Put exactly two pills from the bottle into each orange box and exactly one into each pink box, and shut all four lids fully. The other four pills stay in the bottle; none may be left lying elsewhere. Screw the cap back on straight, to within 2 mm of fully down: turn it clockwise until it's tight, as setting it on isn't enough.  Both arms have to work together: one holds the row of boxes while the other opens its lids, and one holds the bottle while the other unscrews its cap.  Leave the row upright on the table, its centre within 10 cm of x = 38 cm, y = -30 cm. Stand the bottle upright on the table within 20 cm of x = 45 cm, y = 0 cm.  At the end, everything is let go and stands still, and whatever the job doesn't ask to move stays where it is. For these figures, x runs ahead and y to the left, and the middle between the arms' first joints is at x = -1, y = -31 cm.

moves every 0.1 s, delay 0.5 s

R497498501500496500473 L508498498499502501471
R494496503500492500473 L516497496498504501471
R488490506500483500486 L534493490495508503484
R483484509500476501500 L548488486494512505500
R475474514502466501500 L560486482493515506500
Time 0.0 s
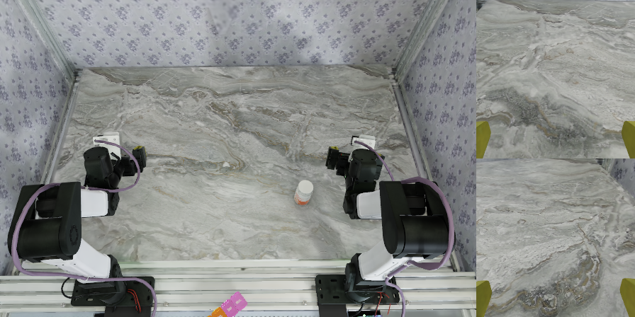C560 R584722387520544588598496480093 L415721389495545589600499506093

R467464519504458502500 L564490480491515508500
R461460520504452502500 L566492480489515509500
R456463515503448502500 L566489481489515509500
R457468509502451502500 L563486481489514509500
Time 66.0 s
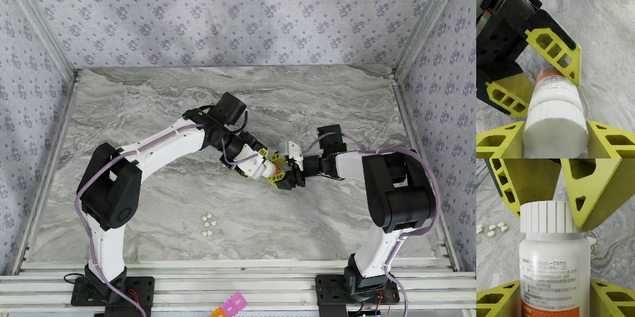C560 R520717367406534504505501600043 L516708369564576495441546434040

R503507507508502495500 L499495510491486496490
R503507507507502495500 L500496509491487496490
R509503506506502496500 L496487506488486497490
R515498504505501497500 L493479502486485497490
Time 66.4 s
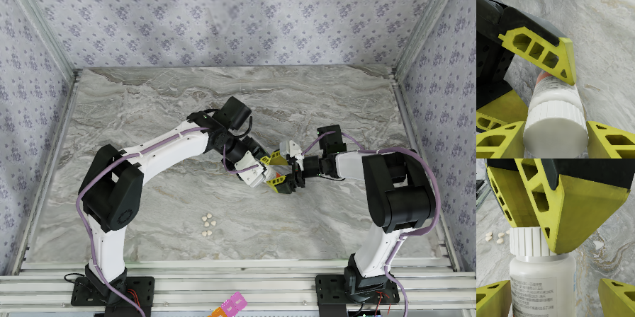C560 R520716366405531502504507600062 L517710365561579494431549447040

R520492493503498498500 L478469501482477499490
R524487484502496499500 L466459500480470500490
R516488464501490499500 L452463499477461501490
R507491447500485500500 L441475498475454503490
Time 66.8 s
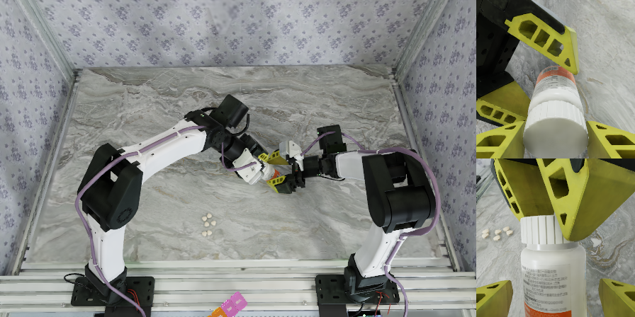C560 R520717366406533503505505600062 L515710368562579496433549444040

R494498430498480500500 L434499496471448506490
R486503422497478501500 L431513499470444509490
R480508413496476500500 L430519501471442510490
R480511411495476500500 L429517503473441510490
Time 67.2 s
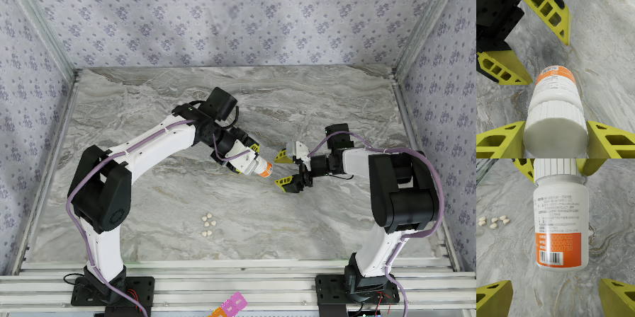C560 R526717366407536505504499600062 L508703370563578500444545430040

R482512416496477499500 L427515502475441510490
R484513419497478498500 L427515502475441510490
R484514422498479498500 L426517500475441510490
R483515427499480498500 L426519498476440510490
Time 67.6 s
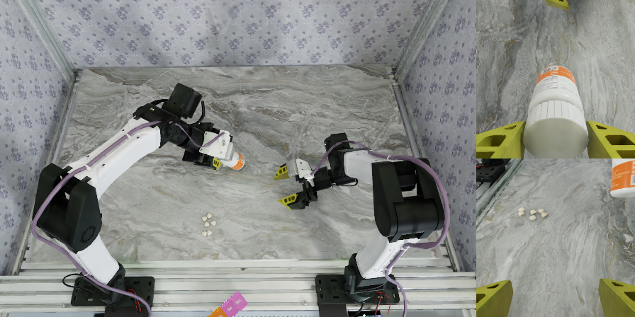C560 R525717350408539489486496599062 L488699370558581511479528406040

R484515438499483498500 L426519495476440510490
R484514446499486498500 L426517494476440510490
R487512464499492498500 L426514495477441510490
R489509476500495499500 L426514495476441510490
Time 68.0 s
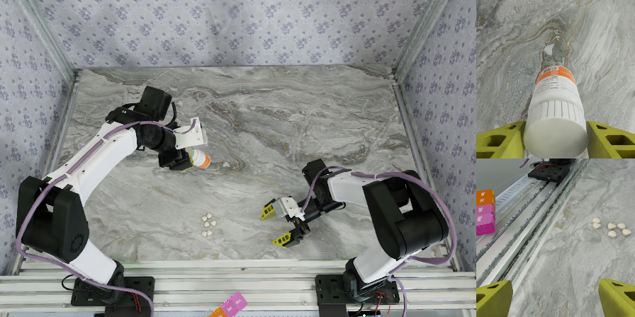C560 R518721322416539463459498591062 L466703373542588520527509404040

R492505491 L429514498477442511490
R495503497 L432514498478444511490
R499503498 L445517496480452510490
R502503497498501498500 L456519494483460508490
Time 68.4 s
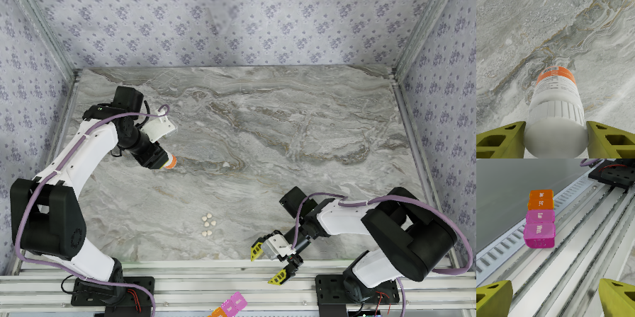C560 R514726299428540444439499579062 L443707374524595520571497429040

R503504495497501497500 L473521493487471506490
R504504494497500497500 L484521493490479505490
R503503495498500498500 L491518494493485505490
R502502497 L493520495494488504490
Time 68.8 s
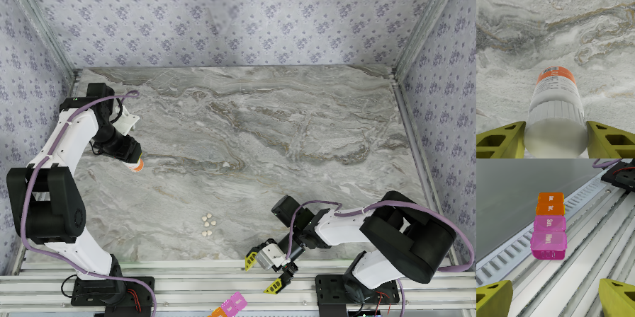C560 R511727296429541443436497577062 L422711375509599511596494472040

R501501499 L493519495494489504490
L494517496494489504490
L494514496495489504490
L494513496495490504490
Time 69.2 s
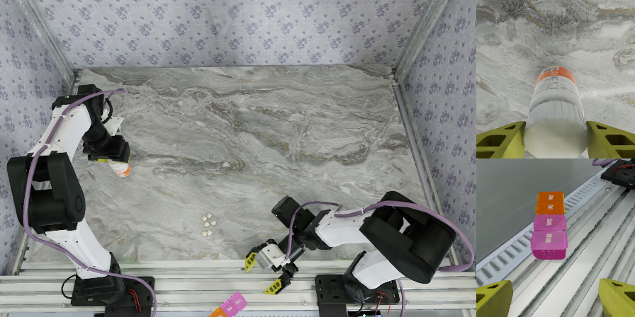C560 R511728296429541443437499578062 L415716374505600504600496493040

L494512495494490503490
L494510495494490503490
L495510495494490503490
L495510495494490503490
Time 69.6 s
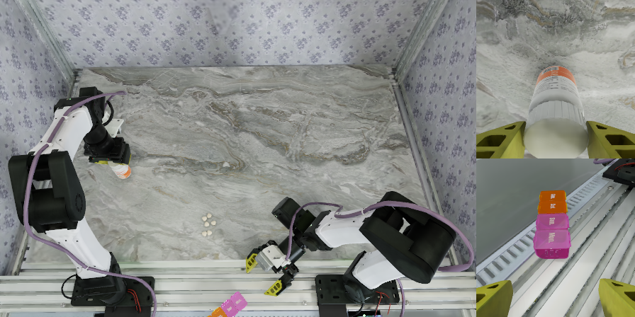C560 R512728295429541443437500578062 L414718374504600503600496494040

L495508495495491503490
L496504496497493502490
L498501497498495502490
L499500497499497501490
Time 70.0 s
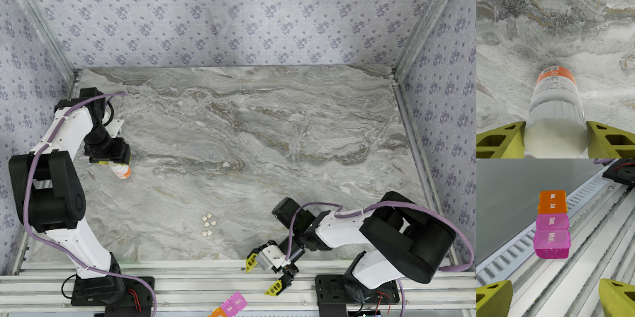C560 R512728295429541443437500578062 L414719374504600503600496495040

L500500497
L501500497
L501500498
L501500498
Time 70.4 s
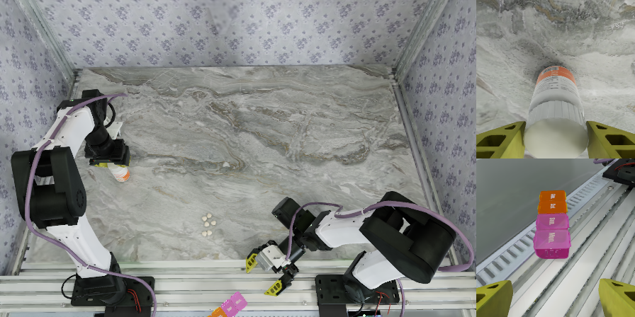C560 R512728295429541443437500578062 L413721373502600500600498501040

L501500498
hold
hold
hold
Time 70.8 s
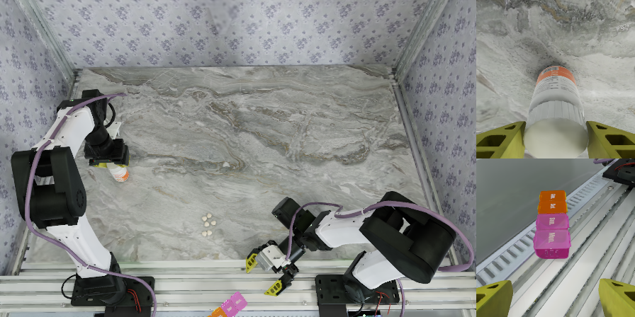C560 R512728295429541443437500578062 L413721373501600500600499503040

hold
L501500499500500500523
L501500499500500500523
L501500500500500500521
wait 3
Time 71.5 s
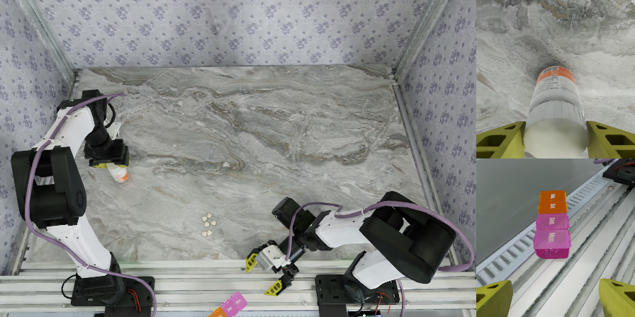C560 R512728295429541443437500578062 L413721373501600499600499503040

R498502498 L500492501
R496504496 L500485501
R492509491 L500471501
R489514487 L500458505
R487517484499503499500 L499456506503500500500
R484516487500504500500 L500460503
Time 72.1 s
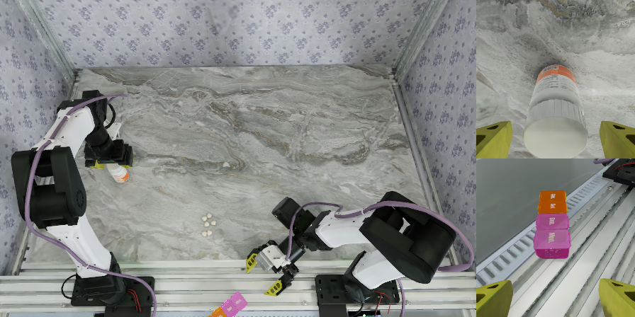C560 R511728295429541443437500578062 L413721372501600498600499503061

R481511492501505502500 L500473499
R479507495502506503500 L500480498
R483503498502506503500 L500486500
R487500499501505503500 L500486503504500500500
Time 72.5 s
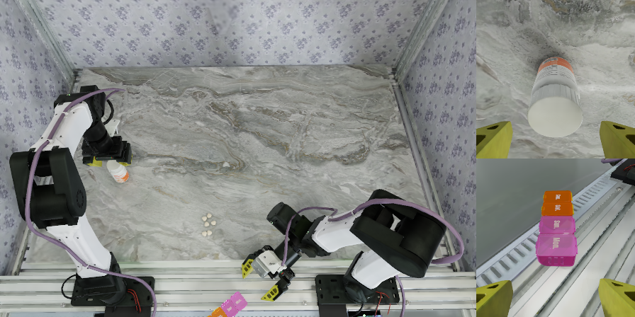C560 R509731291431541440434501575062 L413715373501600497600499504061

R493500502501505502500 L500486505505500500500
R497500502501504501500 L500486505505500500500
R500500502501504501500 L500487505505500500500
L500490504504500500500
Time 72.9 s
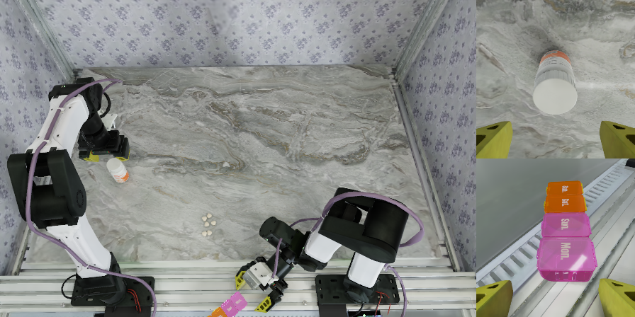C560 R505736286432542440434502575062 L413710372501600495600499504061

R502501500 L500495502
R503502499
R503501499
hold
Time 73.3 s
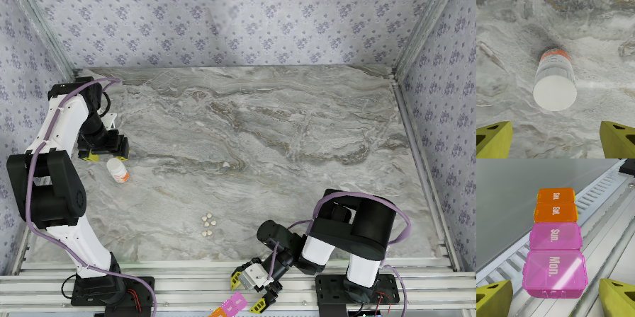C560 R502736286430541442436500577062 L413709372501600496600499504061

hold
hold
hold
hold
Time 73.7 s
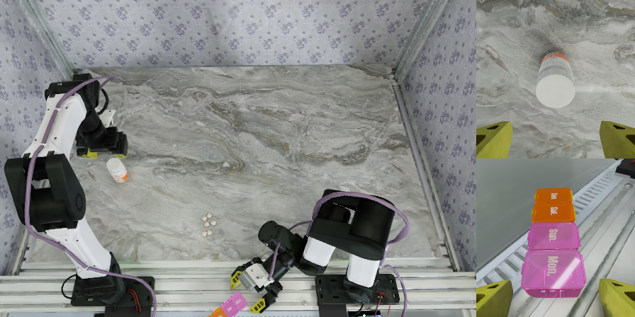C560 R502736286429541443437500578062 L413707373501600499600499504061

R500501500500499500460
R500501500500499500460
R500501500500499500460
R500501500500500499463
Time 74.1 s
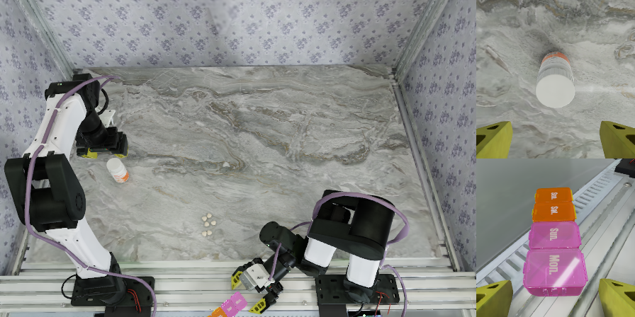C560 R502736286428541444438500579062 L413707373501600499600499504061

R500501500500500499463
R500501500500500499463
R500493503 L507501501500498498485
R500486505 L515502501499495496485
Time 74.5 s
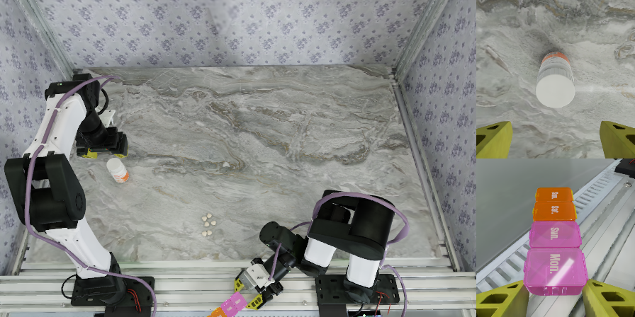C560 R502736286428541443438500578038 L413707373501600499600499504061

R499477519500505500490 L534503500499487490491
R497471532500511500490 L552504500499480484500
R496476552499521500490 L572506500498474478500
R497483562498527500490 L582507499498469474500
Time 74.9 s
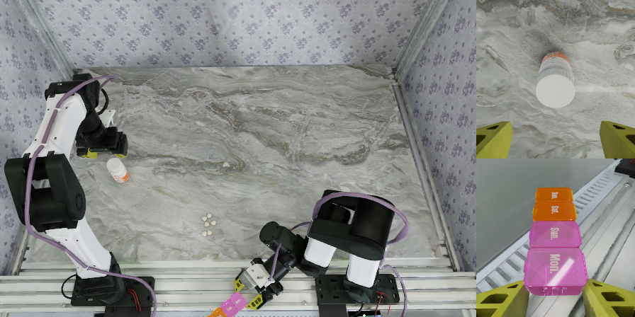C560 R502736286428541443438500578038 L413707373501600499600499504058

R498494572497533499490 L586507499498465472500
R496496579498537499490 L588504501499463471500
R494495585500540501490 L589502505500462470500
R492493589502542503490 L589502507500461470500
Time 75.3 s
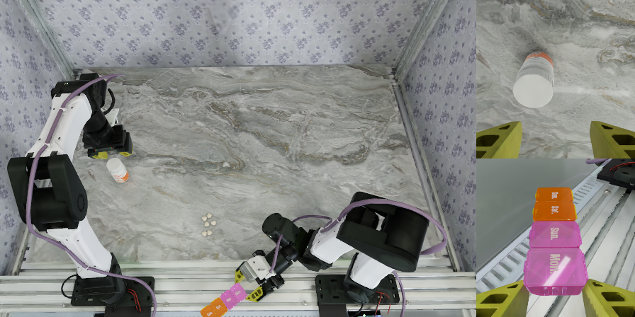C560 R502730293424541450444498583038 L421707373507600499599493514047

R490489594504543505490 L587503509500461469500
R488484600506544506490 L586503511501462469500
R489481604507545507490 L576506512502467472500
R492480604508546507490 L568509513503472475500
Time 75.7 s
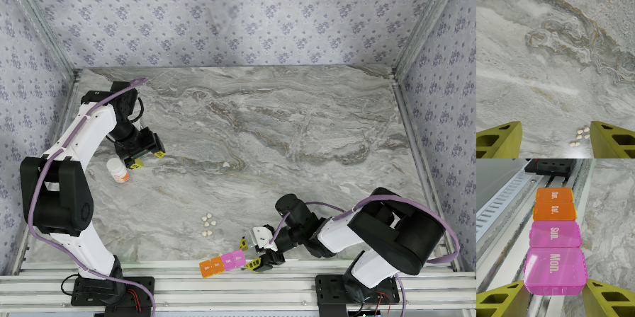C560 R503730313414544476475503597038 L445710371529596501587474542047

R496486593507542506490 L551512512503479481500
R499490582507538506490 L538514510504486485500
R501496562506529506490 L526513509504491490500
R503501545505522506490 L517516507503494494500
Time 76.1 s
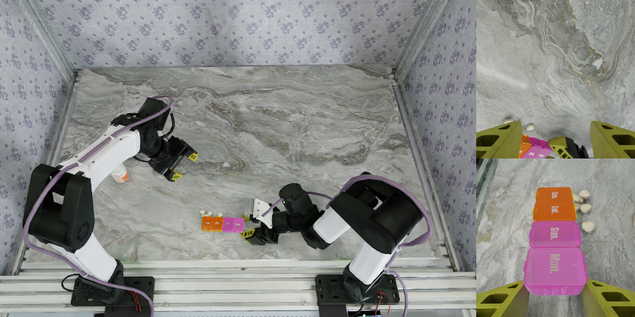C560 R502734337413548511515504599038 L469715368546588512560459569047

R505502530504515505490 L512514506502496496500
R505502522503511504490 L508512504502498498500
R505500517502509503490 L506510502
R505500514501508502490 L506510501
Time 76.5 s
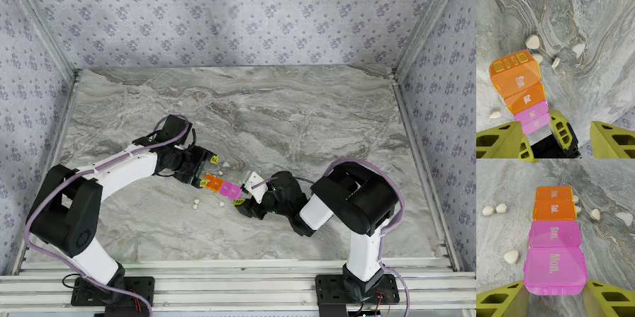C560 R499735359422547542548500588038 L483720369556580522540451578047

R505500513500507501490 L505511500
R505500512500506501490 L505511499
R505500511500506501490 L503509499
R505500511500506501490 L502505500
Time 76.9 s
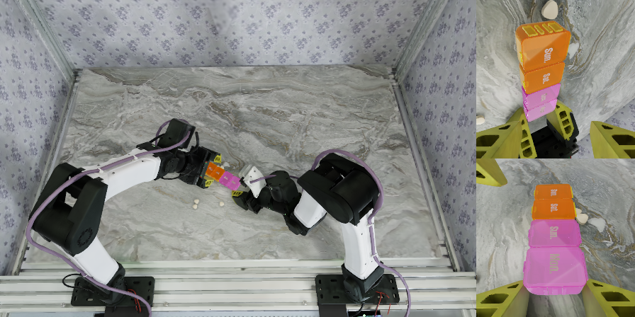C560 R499736365425543551556499583038 L485721370558578525535448578047

R505500510500505501490 L502500502
R504500507500504501490 L501499502
R503500505
R501501502
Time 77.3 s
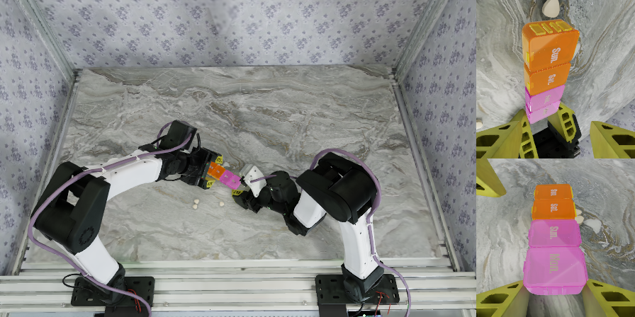C560 R499736366426542552557499582038 L486723370558578525535448578047

hold
hold
hold
hold
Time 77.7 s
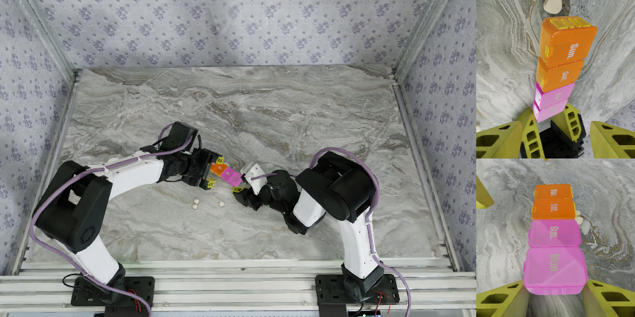C560 R500736369428542555561499580038 L487724370558577526535447578047

L510504494
L518507490499499500500
L522509488
L519509490
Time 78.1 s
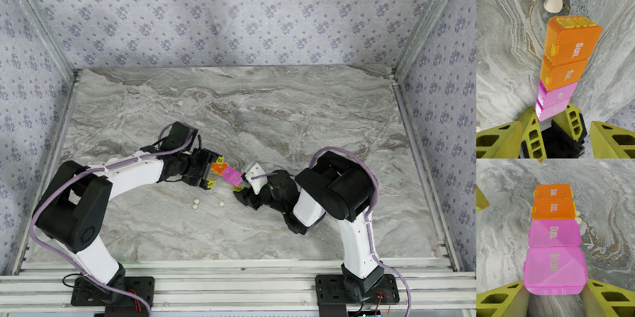C560 R500736369428541556561500579038 L487724370558577526535447578047

L511506496500497500500
L505507502501497500500
L502508504501497499500
L500510505
L500511503
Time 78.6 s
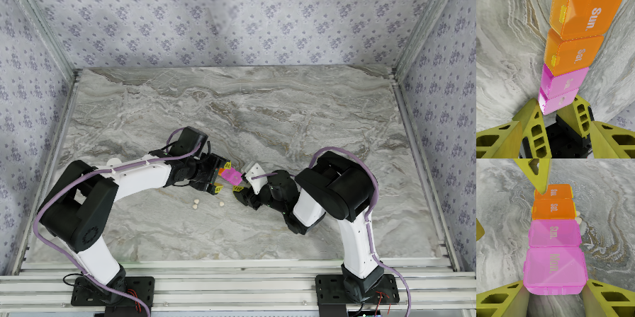C560 R500736369428541556561500579038 L493726366558578524537448577047

L500507503
L501505504
L502505505
L502506505
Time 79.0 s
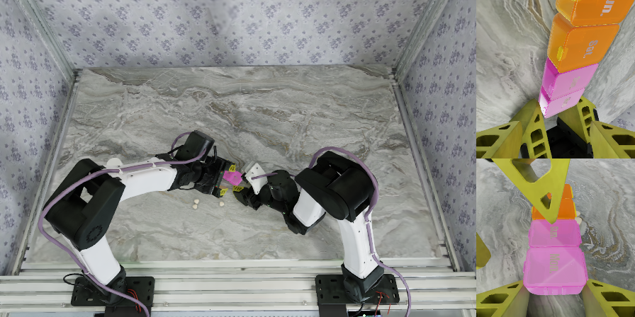C560 R500736369428541556561500579038 L495728366558578525535449578047

L502504505
L501500504
L501497504
L501497504
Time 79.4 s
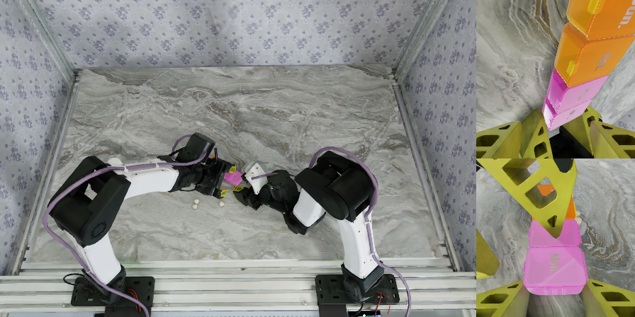C560 R500736369428541556561500579038 L496731367558578525535449578047

L501497503
L501497503
L501497503
L500498502
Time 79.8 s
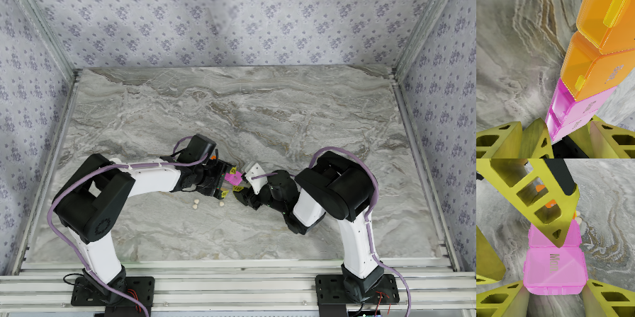C560 R500736369428541556561500579038 L496733367558578525535449579047

L500498502
L500498502
L500498501
L500498501
hold
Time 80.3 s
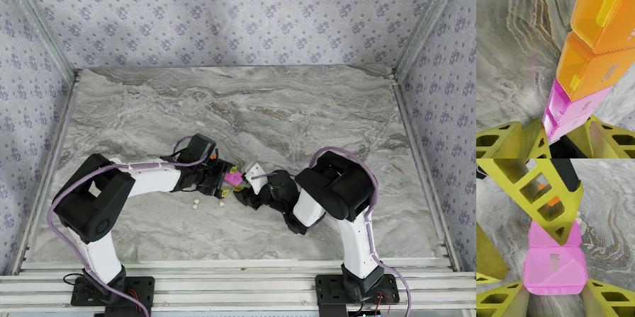C560 R500736369428541556561500579038 L496732367558577526534448578047

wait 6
L503499504
L506500507
L508500510
L509502512
L507504510
L506504508
R499500498 L505500506
R499500497 L505496506
R498500497 L504491506
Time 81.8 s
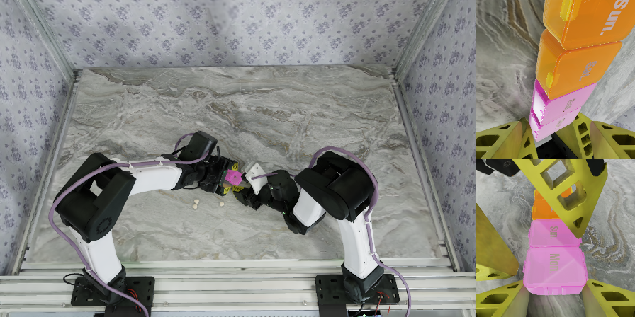C560 R500736369428541556561500579038 L498731370559576527534447578047

R499500497 L505486506
R499500497 L505482507
R500500498 L506478507
R500500498 L507475509503500498500
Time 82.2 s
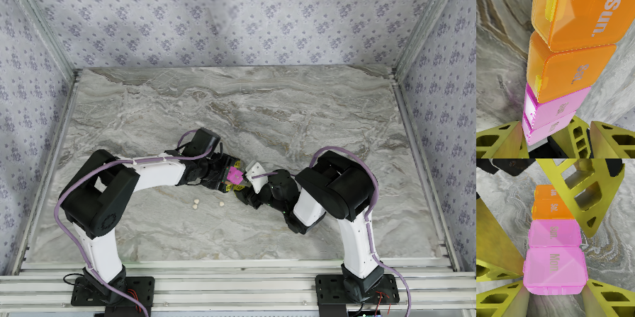C560 R501736370429541557563499578038 L499731371558577526534448578047

R500500498 L508472510504500498500
R500500498 L510472513504500497500
R500500498 L510474514505500497500
R499500498 L510484513502501498500
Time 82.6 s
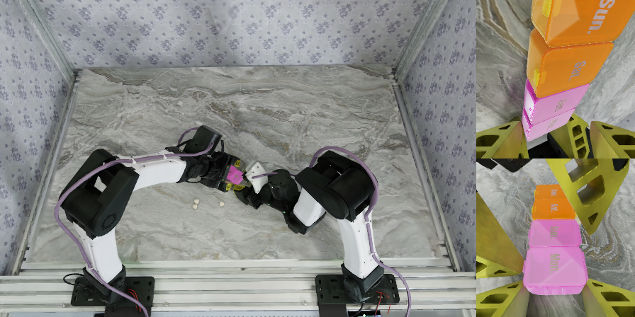C560 R501736370429541557563499578038 L499730371556579524535451580047

R499500498 L509495512
R500500498 L511502515
R500500498 L512511515498501502500
R499500498 L505508504496501503500
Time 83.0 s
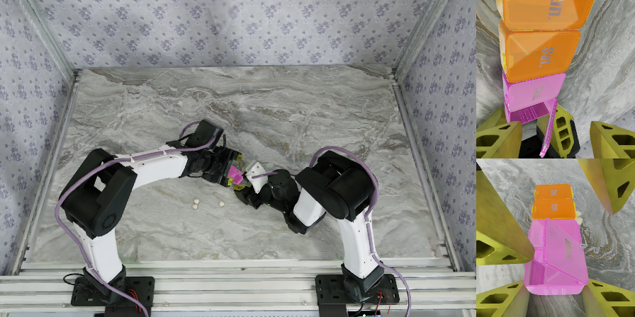C560 R501736370429541557563499578038 L501726374557578526534449579047

R499500498 L498499495496501503500
R499500498 L483491486497501502500
R500500498 L471486481
L474485482
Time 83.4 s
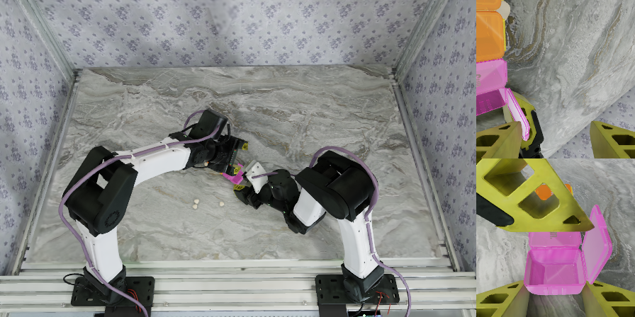C560 R501736370429541557563499578038 L505721380559575529533445577047

L467490480
L465499476
L471506476497503501500
L477507475498504500500
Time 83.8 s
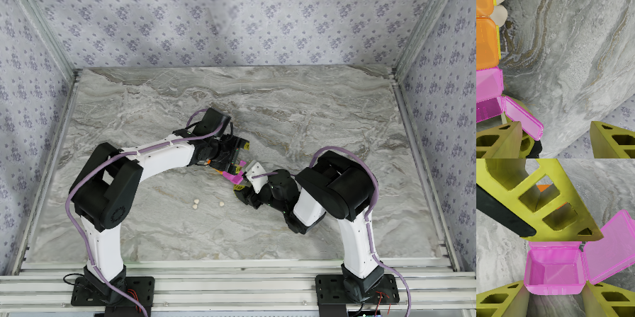C560 R501736370429541557563499578038 L505722380558577527533447578047

L483508473499504499500
L486517474499504499500
L491518483501504498500
L498511494502504497500
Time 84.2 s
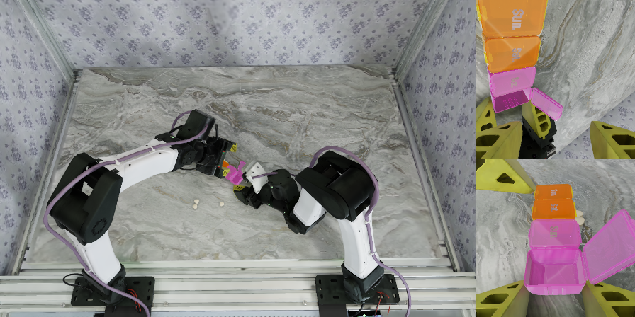C560 R501736370429541557562499578038 L495719376556578529532447579047

L501511499503504496500
L503512501502504497500
L502518500500504498500
L501519497498503499500
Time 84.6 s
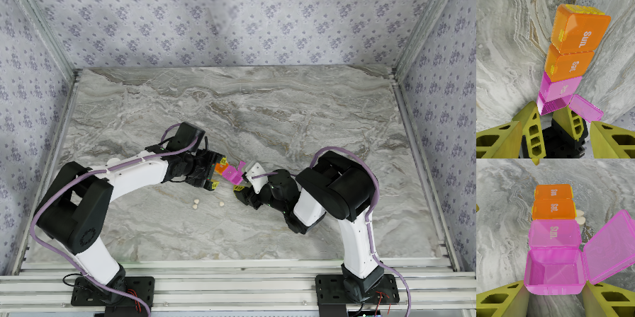C560 R501736369429541556562499579038 L489724369554580526533451580047

L501517497498503499500
L502513498498503499500
L504513500498503499500
L504513501498503499500
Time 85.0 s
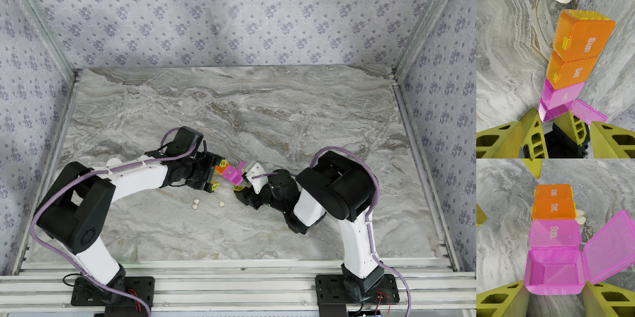C560 R501736369429541556562500579038 L489726369556578529533447578047

L506510503498503499500
L507506504499503498500
L507502503500503498500
L506500502500503498500
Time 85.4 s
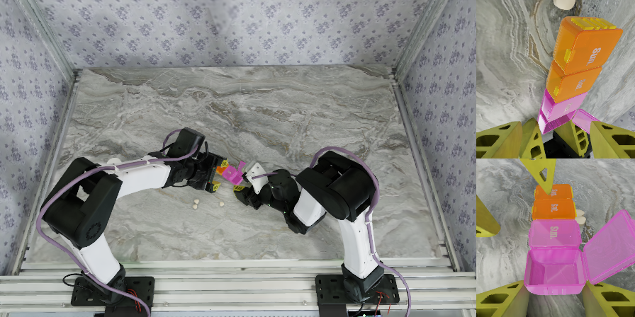C560 R501736369429542556562500579038 L490729370556577529533447578047

L505500501500503498500
L505500500500503498500
L504501500499503498500
L504500499499503498500
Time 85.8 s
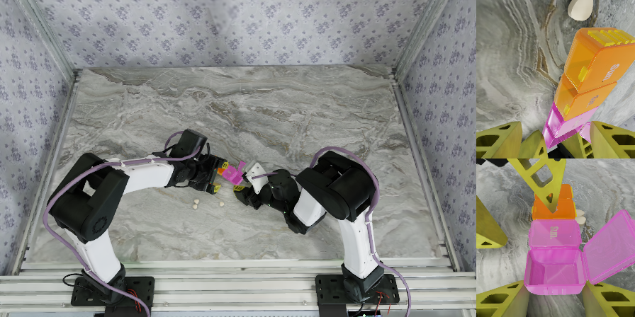C560 R501736369429542556562500579038 L490732371555579528533449579047

L503500499500503499500
hold
hold
hold
hold
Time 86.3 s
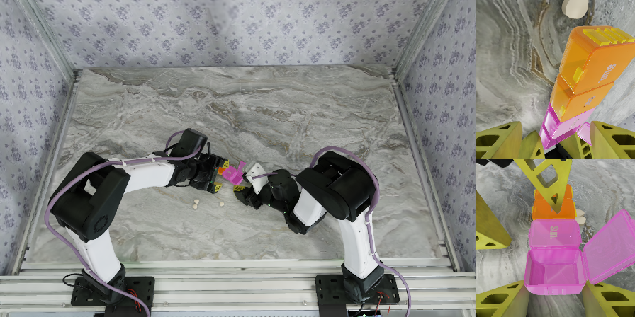C560 R501736369429541556562500579038 L491732371556578527533448579047

hold
L501501504
L504501508
L506501510
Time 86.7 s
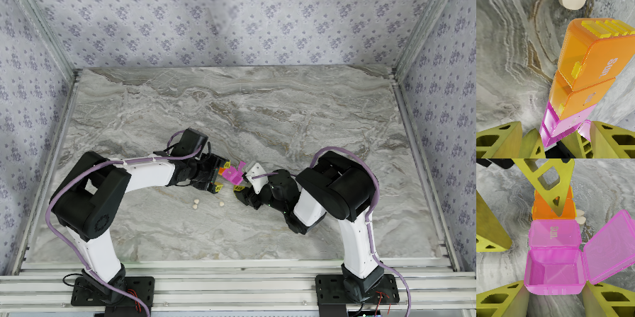C560 R501736369429541556562499579038 L491732371557578526535448578047

L507501510
L506500508
L505499506
L504496505
